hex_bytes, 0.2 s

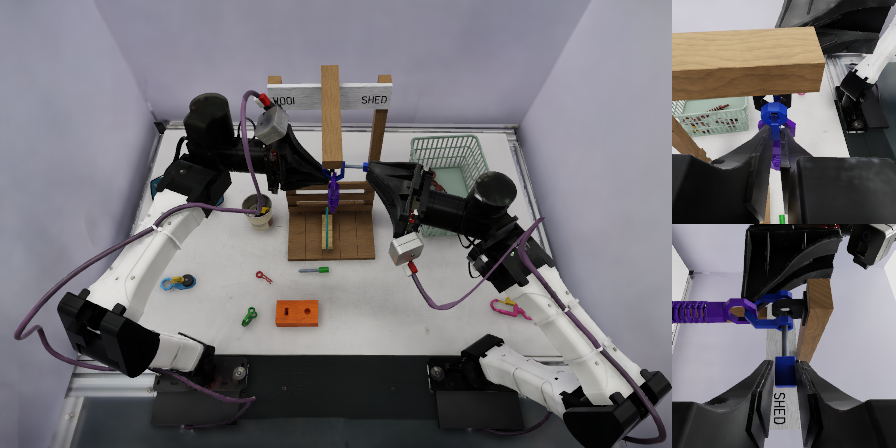R 68 522 403, -96 -2 28, 1 -100 -1, 16. L -17 547 423, 100 3 -6, -6 -1 -100, 6. Camera 956, 1 86 51, 100 -1 0

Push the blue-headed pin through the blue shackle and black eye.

8147F986E800800800FFF7FD8027F97FF7FE7F6FFF
